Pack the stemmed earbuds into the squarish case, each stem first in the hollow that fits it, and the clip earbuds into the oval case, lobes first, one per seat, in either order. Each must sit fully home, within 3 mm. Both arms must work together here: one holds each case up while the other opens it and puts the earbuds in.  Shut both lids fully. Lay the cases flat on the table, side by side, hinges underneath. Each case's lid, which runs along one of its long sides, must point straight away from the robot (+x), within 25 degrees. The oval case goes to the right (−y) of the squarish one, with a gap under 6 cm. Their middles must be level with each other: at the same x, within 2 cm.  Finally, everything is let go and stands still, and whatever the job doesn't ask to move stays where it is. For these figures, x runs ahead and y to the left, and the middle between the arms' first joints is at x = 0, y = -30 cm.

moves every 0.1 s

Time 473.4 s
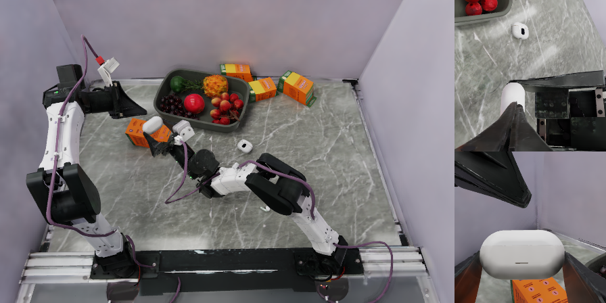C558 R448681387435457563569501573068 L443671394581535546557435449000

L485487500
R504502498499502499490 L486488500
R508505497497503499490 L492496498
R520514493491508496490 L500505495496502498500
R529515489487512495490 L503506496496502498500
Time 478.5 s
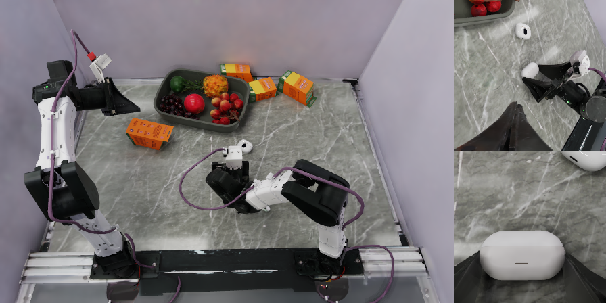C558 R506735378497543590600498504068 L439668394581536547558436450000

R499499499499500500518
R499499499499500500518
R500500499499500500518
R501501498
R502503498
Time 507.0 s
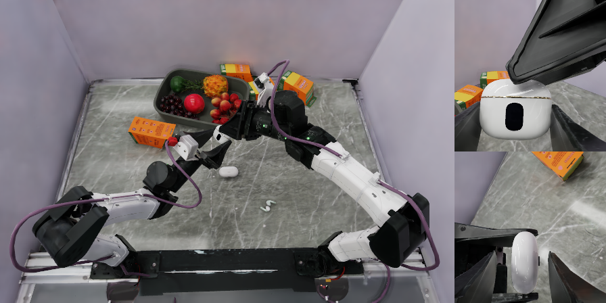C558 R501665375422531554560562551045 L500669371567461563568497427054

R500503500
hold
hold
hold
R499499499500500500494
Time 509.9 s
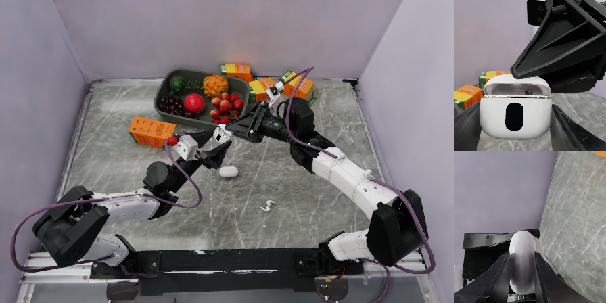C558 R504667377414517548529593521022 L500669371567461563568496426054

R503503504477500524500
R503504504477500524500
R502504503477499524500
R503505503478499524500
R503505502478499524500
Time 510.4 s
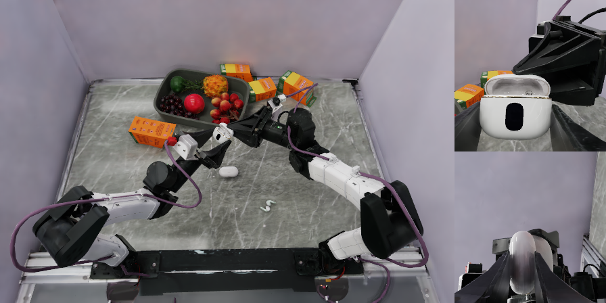C558 R504669378412505547503600496021 L499669372566461564569496427054

R503505502478499524500
R503503501482499519500
R503501501487500514500 L501499499
R503500501492500508500 L501499499
R503500501495500505500 L501499499
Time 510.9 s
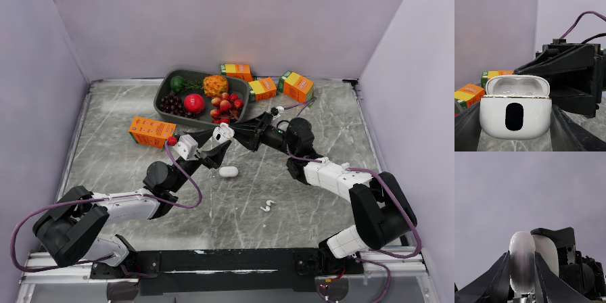C558 R505670379412497547486597480021 L499669372566461564569496427054

R502499501497500503523
R502500501498500503523
R502501501499500502519
R502503501
R502505502
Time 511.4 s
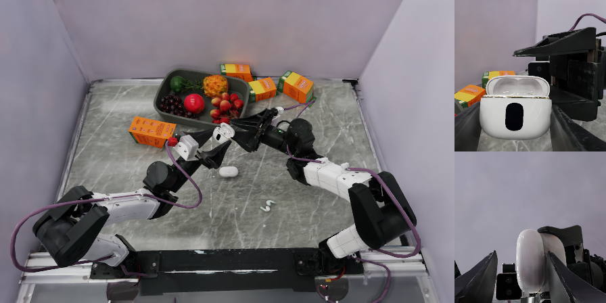C558 R505669378412495546483596478044 L499669371566461564569498427054

R501505501
R500503500
R500502500
hold
hold
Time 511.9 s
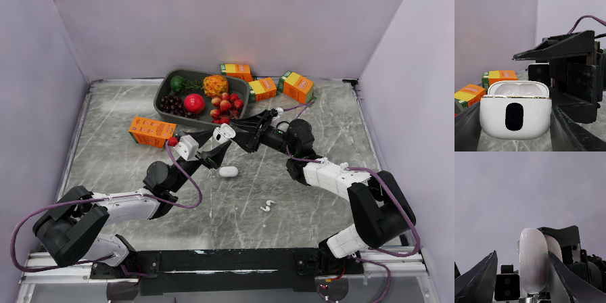C558 R505670379412495546483596477044 L499669371566461564569498427054

hold
hold
R515504502
R529507504
R539509504501501495494
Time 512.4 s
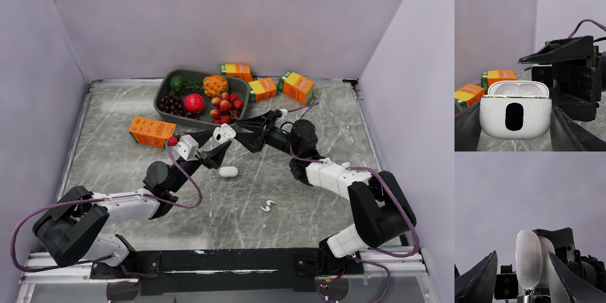C558 R510673381413497549483596476043 L500669371566461564568497427054

R540506501503500491494
R530504491506498484488 L494489505
R524506484507497478488 L487480511
R516511481506496476488 L477484519
R513515483505496475488 L471490525
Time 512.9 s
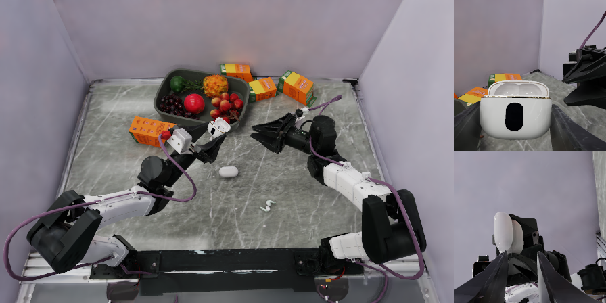C558 R522677380415511551501598481025 L494665375565460565570497429054

R509514486504495478490 L474504523
R510517485505495476493 L486508514499503501490
R510518481506494474500 L498504504500504501490
R509518478507492472500 L504499497502504500490
R510519477508491471500 L503498497502503500490
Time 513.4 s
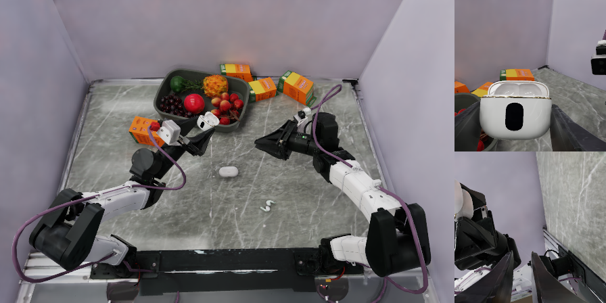C558 R526685375418533548529594486017 L488668381565462566570496428054

R509521477508490471500 L502498499
R508524475507489470500 L501498499
R506524472507487471500 L502498500
R505522472508486471500
R506521474508485472500
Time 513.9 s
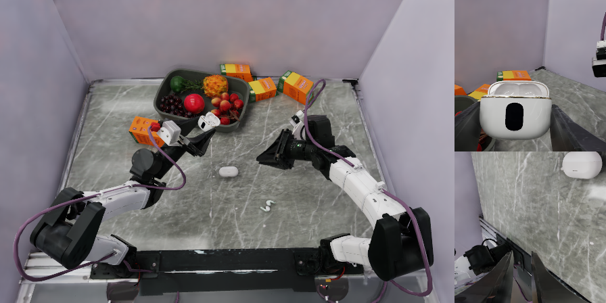C558 R528696367427556540560580497017 L489668380566462564568497427054

R506520475508484472500 L499498501
R506519477508484473500 L499497500
R507519478507483473500 L499498500
R507521479506482474500 L500498500
R507521481505482474500 L500498500
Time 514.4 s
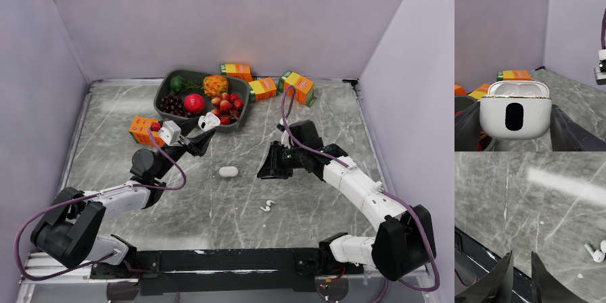C558 R528705359440573531579559516017 L489668380566462564568497427054

R506522482504481475500 L500498500
R506521482503480475500 L500498500
R506519484503480476500 L499498500
R507518485503479477500
R507517486503479477500
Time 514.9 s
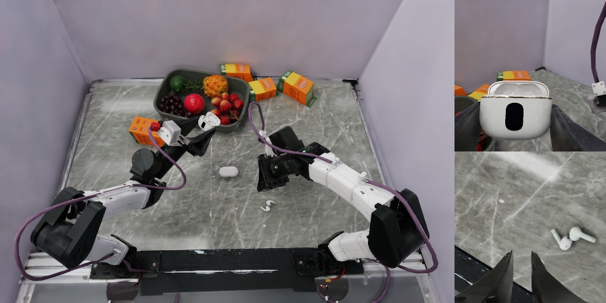C558 R529716353455587520586535538017 L489667380566461564568497427054

R507517487502478478500
R506516489502478478500
R506515490501477479500
R506514491500477479500
R506512492500477481500
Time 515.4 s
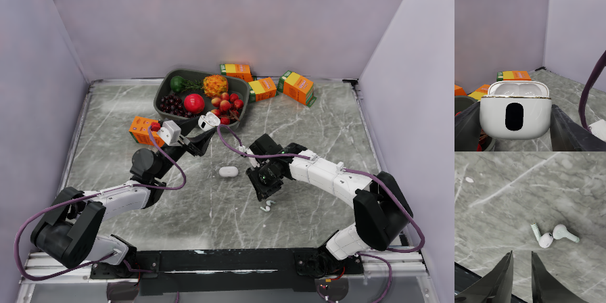C558 R530725349473596511579515560017 L489667380566461564568497427054

R506507495500482485500
R506504495499484487500
R506502497499486488500
R504502497499486488500
R504502496499487489500
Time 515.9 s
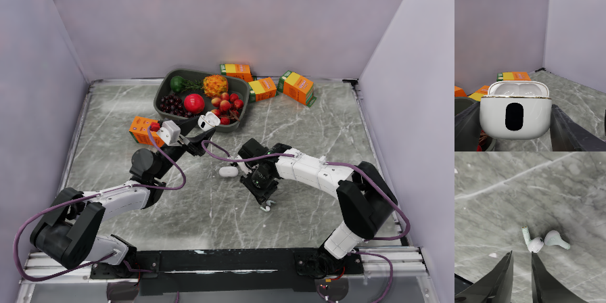C558 R530729348484599507568506573017 L489667380566461564568497427054

R504501495498487489500
R504501496498487490500
R504500497498488490500
R504498496498491492500
R504495496498494494500
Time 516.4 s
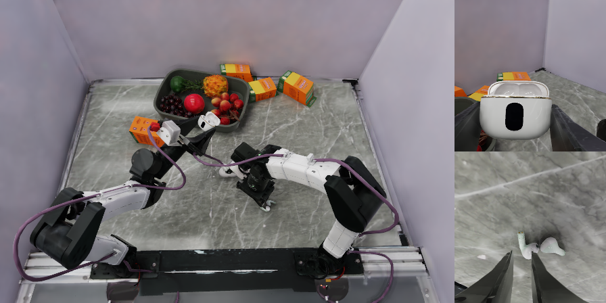C558 R531732347492600504559502581017 L489667380566461564568497427054

R503492497499496496500
R503492497499497496500
R503492497499497496500
R503492497499498497500
R502494496499498497500
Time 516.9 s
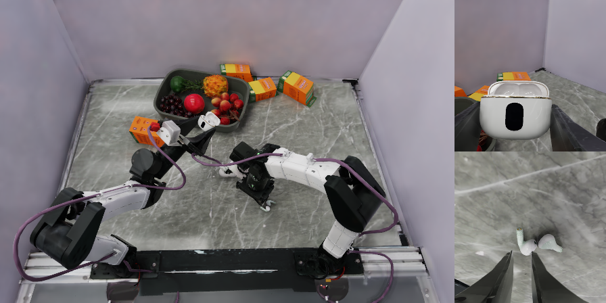C558 R531731348493600504557500582017 L489667380566461564568497427054

R503497496498499498500
R503499496
R502499498
hold
hold
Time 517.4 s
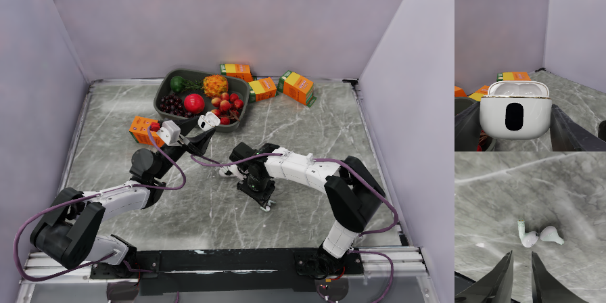C558 R532730346496600502556500583017 L489667380566461564568497427054

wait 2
R499500502
hold
R499500502
R499500502
R499500502
R498507501
R497513501
R497518500
R499520499500500499500
R501519496
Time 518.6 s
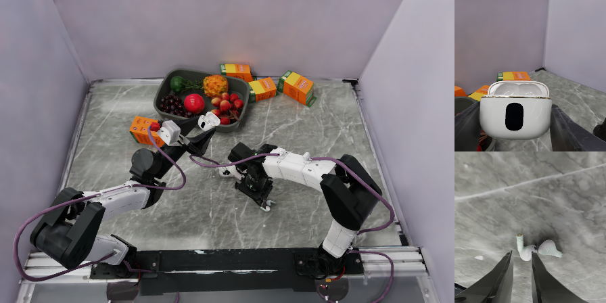C558 R530733348494600504556500583017 L489667380566461564568497427054

R502518495
R503517494
R503517493
R504517493
R504515493
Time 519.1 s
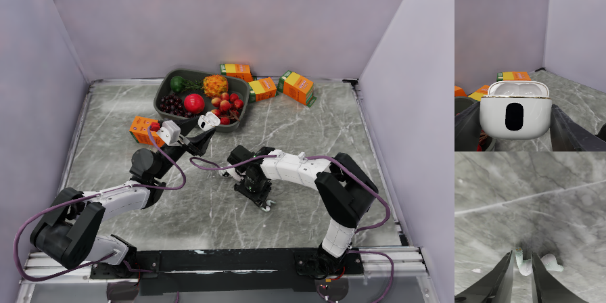C558 R529737348494600504556500583017 L489667380566461564568497427054

R503512493
R504510492
R504509492
R505509492
R505508491
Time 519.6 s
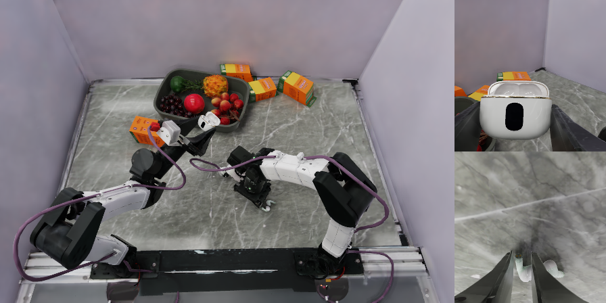C558 R529738348494600504556500583017 L489667380566461564568497427054

R505507492
R503504495
R501502499
hold
hold
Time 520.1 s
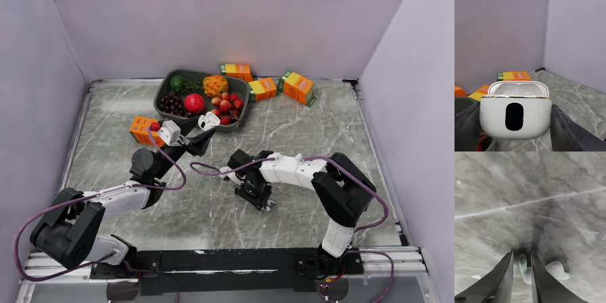C558 R530739346495600503556500583017 L489667380566461564568497427054

R500500500500500500494
R500500500500500500494
R500500500500500500491
R500500500500500500493
R500500500500500500494
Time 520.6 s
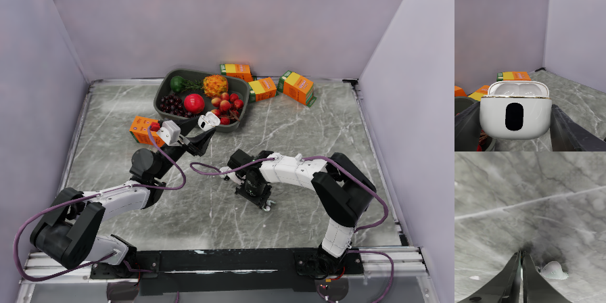C558 R530739347496600503556499583005 L489667380566461564568497427054

hold
hold
hold
R500500499500500500504
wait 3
R500489499500497500500
R501478499500494500500
R503469496500486500500
R504460495500479501500
R505459493501472503500
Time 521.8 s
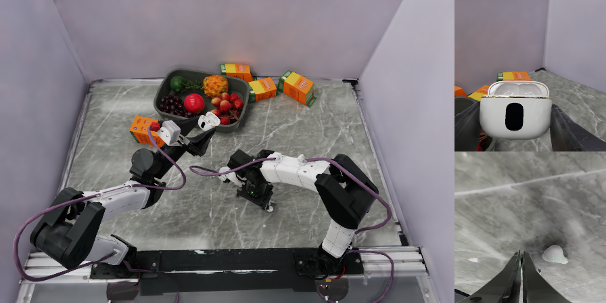C558 R532736345498600501548500588004 L489667380566461564568497427054

R507463489501469504500
R511475484500468503500
R514484481500467502500
R518497478499467500500
R517503479498467500500
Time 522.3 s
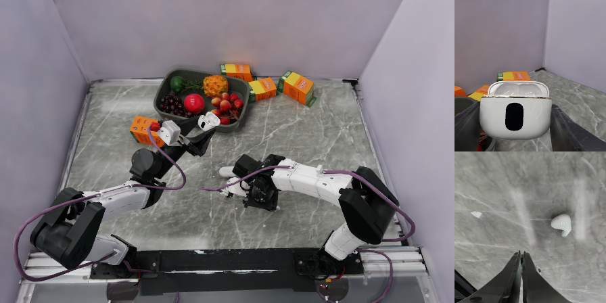C558 R537730339497600501515499599004 L489667380566461564568497427054

R511509485499470501500
R505511492499474503500
R499511497500478504500
R495508500501482505500
R493504501501486506500
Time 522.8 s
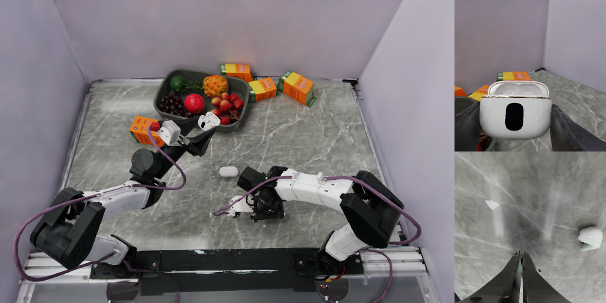C558 R541736335499600498490502599004 L489667380566461564568497427054

R493504502501490505500
R493504502500492505500
R494504502500494504500
R495504500500495504500
R496504500499496503500
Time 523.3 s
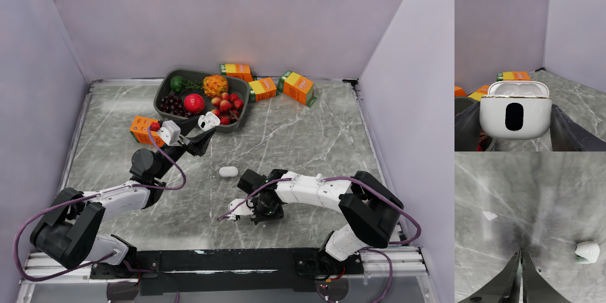C558 R541738336497600499484500599004 L489667380566461564568497427054

R496505499499497502500
R496503500499497502500
R496502499499497502500
R497501499499497502500
R497500499499497502500
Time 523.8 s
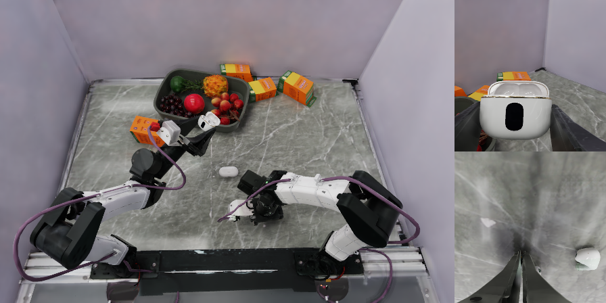C558 R540739336496600500484500599004 L489667380566461564568497427054

R497499499499497502500
R497499499499497502500
R498499499499497501500
R498499499
R497499499
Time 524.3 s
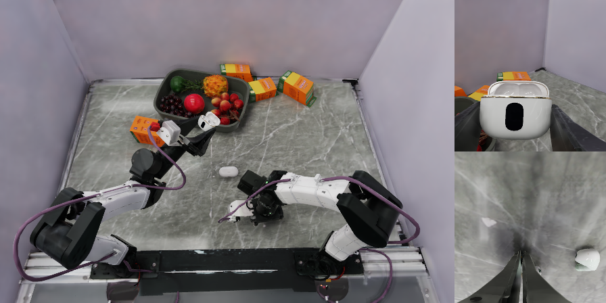C558 R540739336496600499482500598004 L489667380566461564568497427054

R497499499
R497499499
R498499499
R498499499
R498499499499501502518
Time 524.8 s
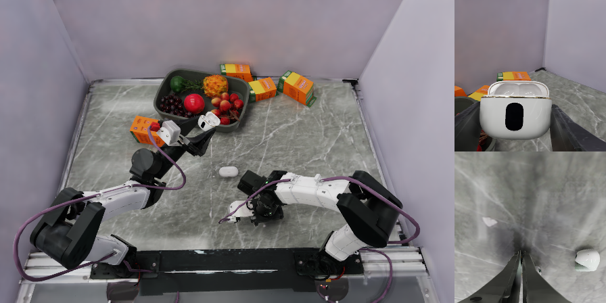C558 R540739336496600499481500598005 L489667380566461564568497427054

R498499499499501502518
R498499500499501502516
R498500503
R498500504
R498500504
R498500504
R498500503
R498500503
R498500503
R498500503
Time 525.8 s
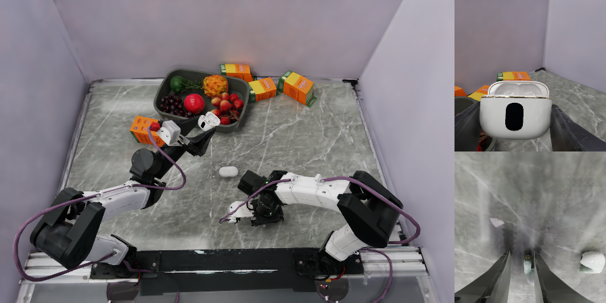C558 R540739335495600497481502598021 L489667380566461564568497427054

R498500502
hold
hold
R504500498
R505500498
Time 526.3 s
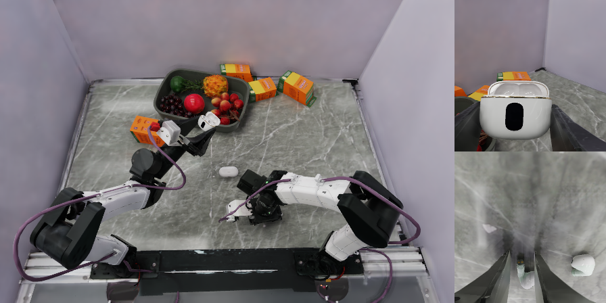C558 R538739336492600499481500598022 L489667380566461564568497427054

R505500498
R505500498
R505500498
R505500498
R505485498 L488491505
R506470498 L475483510
R504456503500504494511 L477483509
R499446509501507491510 L486483503
R499457509502507491508 L501490496501505499490
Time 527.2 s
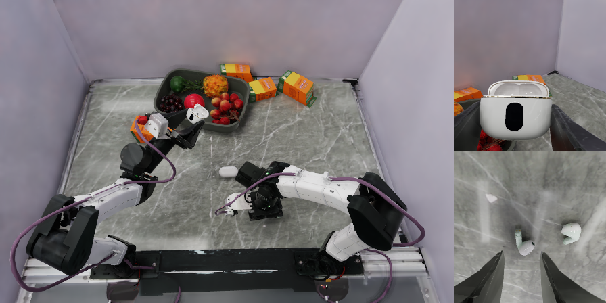C558 R537728338494600499483500599032 L481663384564461566571497430054

R499473515500512485500 L505497496499505499490
R501489518498515479500 L504497497499504499490
R500494518498513481500 L504497498
R497500519501513483500 L503497499
R501501516502512485500 L501497500
